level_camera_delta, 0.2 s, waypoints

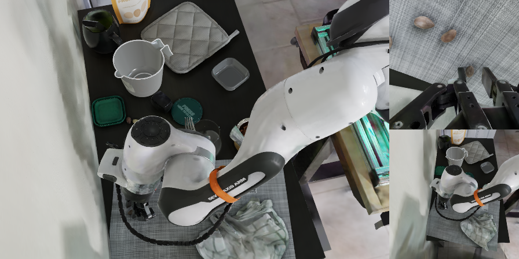R -151 1010 270, -22 96 -17, 52 -3 -85, 28. Camera 1039, 0 90 43, 100 0 0

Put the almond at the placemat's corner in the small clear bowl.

R492514500503501503501
